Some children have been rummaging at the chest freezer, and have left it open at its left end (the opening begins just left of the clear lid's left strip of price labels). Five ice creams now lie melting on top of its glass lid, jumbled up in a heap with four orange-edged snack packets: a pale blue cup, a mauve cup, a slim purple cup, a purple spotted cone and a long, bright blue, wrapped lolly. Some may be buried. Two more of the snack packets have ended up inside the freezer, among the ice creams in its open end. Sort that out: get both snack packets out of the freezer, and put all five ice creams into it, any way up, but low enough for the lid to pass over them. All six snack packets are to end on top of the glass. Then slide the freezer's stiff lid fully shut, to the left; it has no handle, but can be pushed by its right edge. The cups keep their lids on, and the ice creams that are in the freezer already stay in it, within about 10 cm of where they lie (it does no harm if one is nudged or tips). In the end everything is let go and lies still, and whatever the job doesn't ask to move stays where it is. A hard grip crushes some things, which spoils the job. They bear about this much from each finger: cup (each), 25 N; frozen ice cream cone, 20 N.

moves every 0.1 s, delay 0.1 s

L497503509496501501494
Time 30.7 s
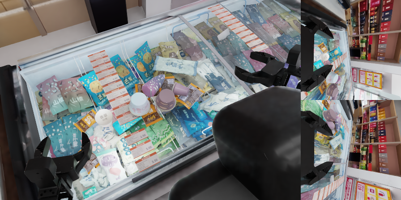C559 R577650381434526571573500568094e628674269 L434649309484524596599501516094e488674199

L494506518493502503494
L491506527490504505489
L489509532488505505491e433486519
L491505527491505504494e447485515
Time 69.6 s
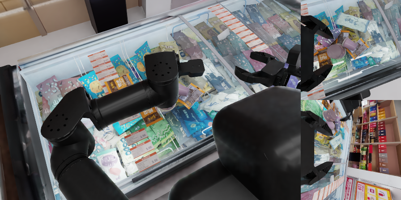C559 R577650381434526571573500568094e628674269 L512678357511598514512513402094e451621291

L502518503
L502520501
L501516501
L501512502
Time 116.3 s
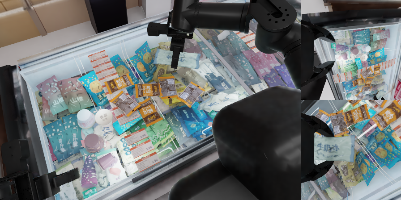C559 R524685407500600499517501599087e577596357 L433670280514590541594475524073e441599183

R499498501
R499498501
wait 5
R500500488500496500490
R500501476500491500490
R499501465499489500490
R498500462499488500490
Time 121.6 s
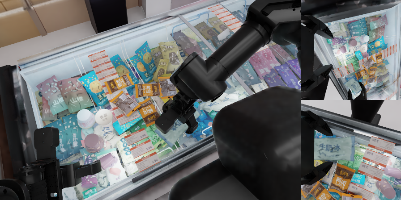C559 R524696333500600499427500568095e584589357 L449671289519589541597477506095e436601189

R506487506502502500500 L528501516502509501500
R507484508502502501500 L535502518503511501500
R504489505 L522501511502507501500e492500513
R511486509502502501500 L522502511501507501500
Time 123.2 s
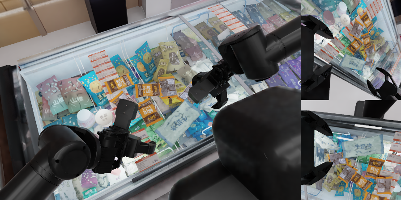C559 R550679355494599511439488578095e624580351 L490674311531585542591487460094e423615227

R524496519503502502500e535509488 L528502516503508501500
R529497521502504501500 L534503517503510501500
R519499513501503501500 L521502511502506501500
R519498513501503501500 L520502511502506501500
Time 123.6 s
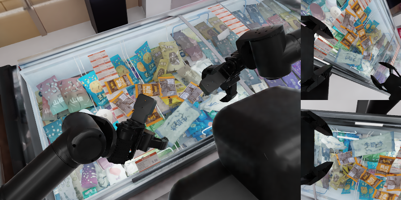C559 R559677363492599515442483580095e636582346 L501674317534584542586490450094e424622240

R524497518502503501500 L526504516504508501500
R528496522503504502500 L532505518504510501500
R519498513501502501500e524514485 L521504510502507501500
R519498513501503501500 L519507511503507501500
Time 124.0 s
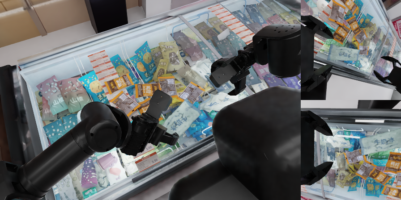C559 R568676370491598518445480581095e648587339 L511676323537582543580494441094e427626252

R524497518502503502500 L523512516504509502500
R528497521502504503500 L530516516503510502500
R518499514501503502500 L519510510502506501500e512516518
R517499514501503502500 L507505502e506510505
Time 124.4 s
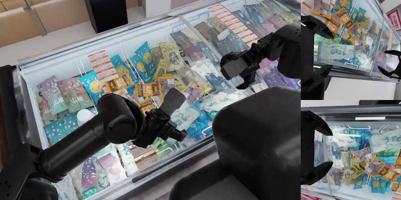C559 R577675377489597521449476583095e658601330 L520680329540581543573500432094e431630260

R524496520502503502500
R524499519501504503500
R516500514501504503500e506517485
R516497513502503501500e506498491
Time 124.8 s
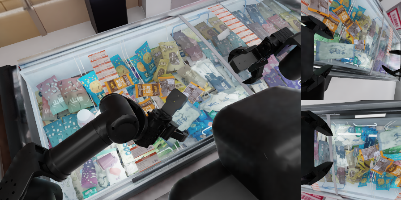C559 R585673384487596524453472584095e663620322 L520681329540581543573500432094e432632261

R517498512501502500500
R515500511500503501500
R512499510
R510499508501501501500
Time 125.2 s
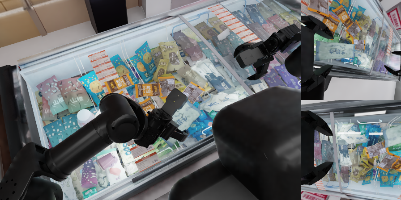C559 R591673388487596525455471584095e665621319 L520681329540581543573500432094e432632261

R508499507
R507499505501502500500
R506499505
R506500504
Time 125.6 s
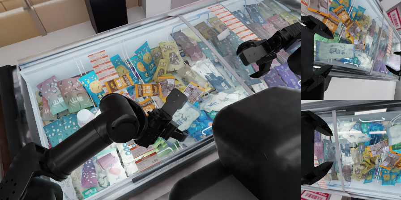C559 R593672390487595527456470585095e665623317 L520681329540581543573500432094e432632261

R506500504
R506500504500501501500
R504500503
R503500501e502494500
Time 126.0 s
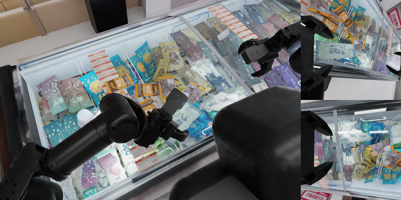C559 R595672392486595527457469585095e665624316 L520681329540581543573500432094e432632261

Re501493501
hold
hold
hold
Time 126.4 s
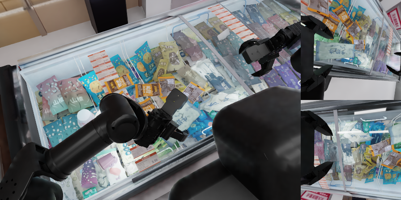C559 R595672392486595527457469585095e666623316 L520681329540581543573500432094e432633261

hold
L502510504500499500500
L504521507501498501500
L505517502
L506514502
L506513507
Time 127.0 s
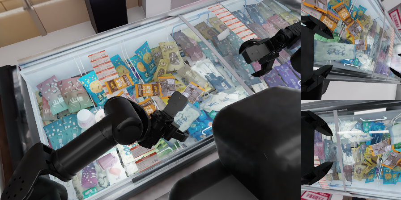C559 R595672392486595527457469585095e666623316 L521686332538581545574502433094e434636262

L507515504
L505512503
L504510503
L504508503
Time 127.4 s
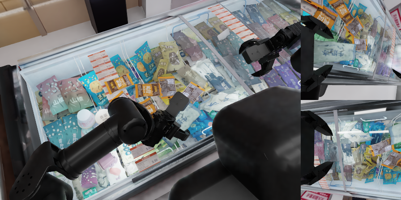C559 R595672392486595527457469585095e666623316 L523691334539581544574501433094e436639263

L503506502
L503506501
L503506501
L503506501
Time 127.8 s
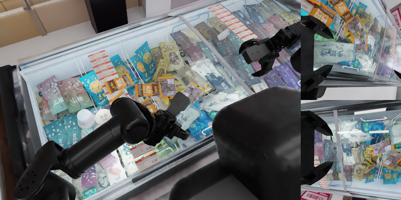C559 R595672392486595527457469585095e666623316 L524694335539581544574501433094e437640264

L502505501
L501503500
hold
hold
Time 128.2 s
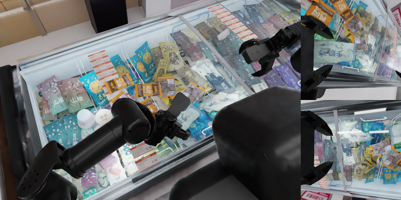C559 R595672392486595527457469585095e666623316 L524695336539581544574501433094e437641264

hold
L501500500500500500460
L501500500500500500460
L500500500500500500460
L500500500500500500460
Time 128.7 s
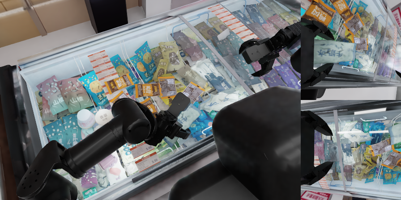C559 R595672392486595527457469585095e666623316 L525695336539581544574501433086e437641264

L500500500500500500460
L500500500500500500460
L500491500
L500483500
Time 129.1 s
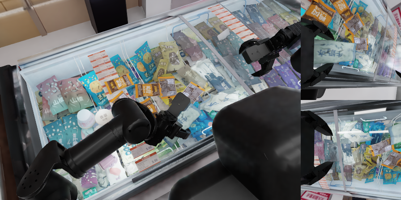C559 R595672392486595527457469585095e666623316 L525694335539581543574500433086e437640265

L500469503
L501460502
L500472504
L500489504
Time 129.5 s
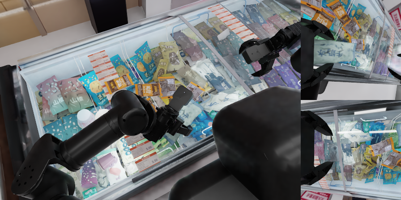C559 R595672392486595527457469585095e666623316 L525683336539581544574501433086e436636267

L501498500
L501498500
L501498500
L501498500
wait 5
L488500505500497501490
L477500509499495501490
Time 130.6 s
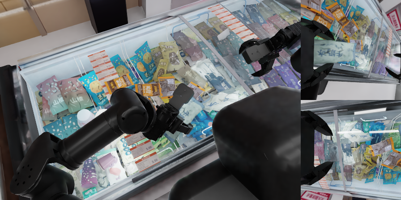C559 R595672392486595527457469585095e666623316 L524682336538581544575501433086e436634267

L466501514499492502490
L463501515499492502490
L463501514499492501490
L476501510500494501490
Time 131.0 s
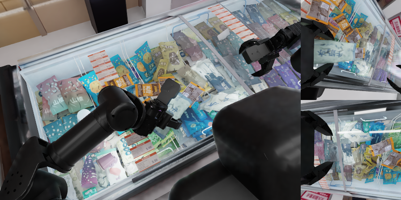C559 R595672392486595527457469585095e666623316 L511682341533582546581501441086e433632264

L476501510500494501490
L470501512499493501490
L461501515500491502490
L462501515500492501490
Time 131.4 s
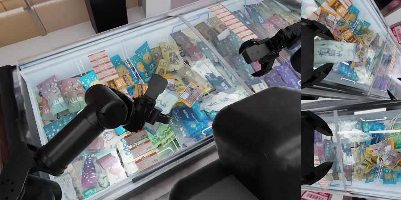C559 R595672392486595527457469585095e666623316 L500682345527583549586502448086e431630260

L462501514500492501490
L461501515500491501490
L476501509500495501490
L476501509500495501490
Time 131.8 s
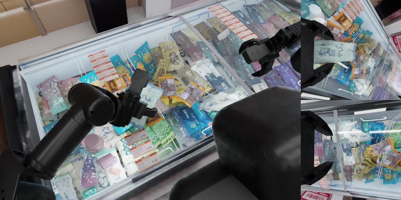C559 R595672392486595527457469585095e666623316 L487683350522583551590503457086e429629257

L470501511500493501490
L460501514500491502490
L462500514500491501490
L461500514500491501490
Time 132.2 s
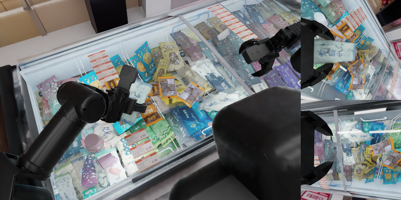C559 R595672392486595527457469585095e666623316 L475683354516584552594504465086e428627256

L461501514501492501490
L461501514501492501490
L462501513501491500490
L462500514501491500490
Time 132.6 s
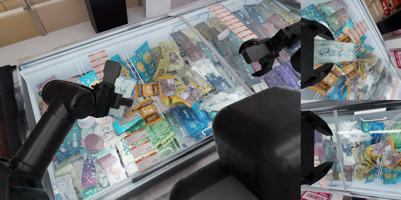C559 R595672392486595527457469585095e666623316 L461683360510583555597505476086e428626255

L461500513501491501490
L461500513502492501490
L463500513502492501490
L461501512501491501490e502504503
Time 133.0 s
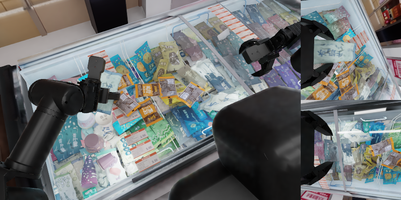C559 R595672392486595527457469585095e666623316 L447683365503582557599506487086e428626255

L462501513501492500490e503505505
L465501513502492500490
L478502507501495500490
L478502507501495500490
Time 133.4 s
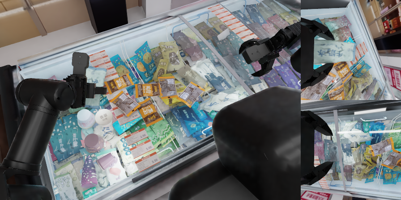C559 R595672392486595527457469585095e666623316 L434683370497581559600506496086e428627257

L470501511501493500490
L462501513502492501490
L463503513502492501490
L464506511502492500490
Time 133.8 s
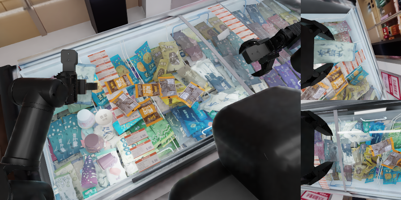C559 R595672392486595527457469585095e666623316 L422684375491579561600507506086e429627259

L464507511502492500490
L465513511503491500490
L468519511503490500490
L470524508503491500490
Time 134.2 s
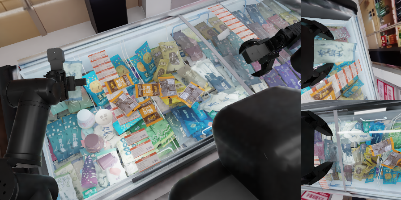C559 R595672392486595527457469585095e666623316 L408688380484576563598505518086e431629263

L475528506503491500490e510518507
L479533503503491500490
L483536503503491499490
L484537501503492500490
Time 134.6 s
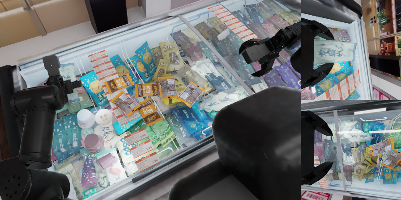C559 R595672392486595527457469585095e666623316 L400699383476572565595504530086e435635266

L488538500503493500490
L491537499502493499490
L494525498501495499490
L494519499501497500490
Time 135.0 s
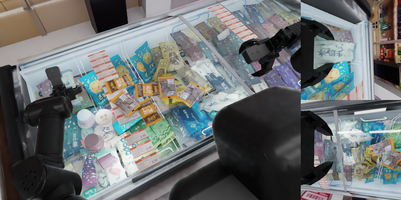C559 R595672392486595527457469585095e666623316 L397712384472570565592501539086e440641269

L493517500502497501490
L495519498501497500490
L496517497501497500490
L496513498
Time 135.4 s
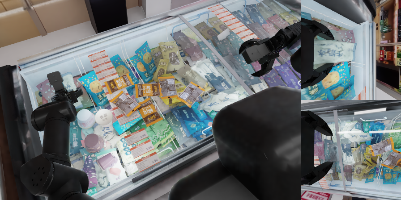C559 R595672392486595527457469585095e666623316 L395717385469568567591500542086e443643271

L496511498500498500490
L496509499
L497508499500499501490
L497507499501499501490
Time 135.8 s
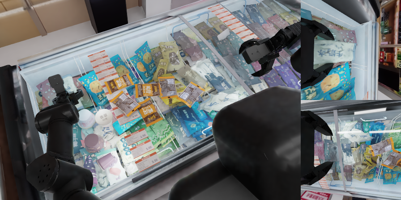C559 R595672392486595527457469585095e666623316 L395720385468567566590500544086e445645272

L497508498
L497508497500498500490
L498505498
L499503498
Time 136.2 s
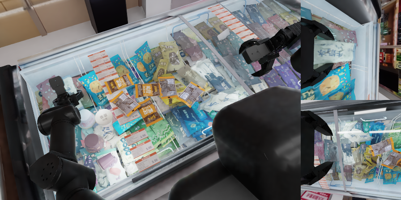C559 R595672392486595527457469585095e666623316 L394723385467567567589499545086e446646273

L498501498
L497501498
L498500499
L498500499
L498500499
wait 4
R510502504500500500494 L499500500499500500514
R521503507500500500494 L499500500500500500509
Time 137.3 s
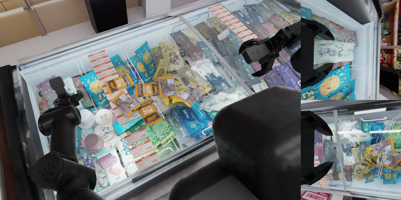C559 R596672392486595527456469584094e666624315 L393723384466567566589500546086e446646273

R532504510500501500488 L502499501500501500508
R535504511501501500488 L503501500499501500505
R534504511501501500488e505500486 L500500499
R534504511500501500488e505495489 L500492498
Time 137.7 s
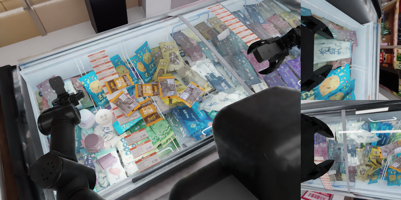C559 R609674396485595528456468584080e667628309 L394722385467567566589500545094e445645272

R536504511500501500488 L501485497
R534505510500501501488 L501483498
R534505510500501501488 L503476498
R535504511500501500488e503493496 L503468496
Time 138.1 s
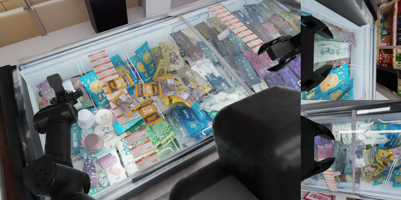C559 R622675400485595529456468584066e668627306 L394716383466568565589500545094e442644268

R534504511500501500488e504490498 L503464497
R534504510500501500488 L504464498
R536505510500501500488 L504463497
R534504510500501500488 L502464497
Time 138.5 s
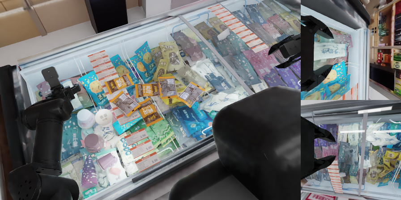C559 R636677405485595529456468584051e669624306 L395702381466568566589500545094e437641263

R533504510500501500488 L503465495e493496489
R535504511500501500488e501486506 L505464493e494498488
R534504510500501501488e501485508 L505466493
R535506509500501500488 L506468489
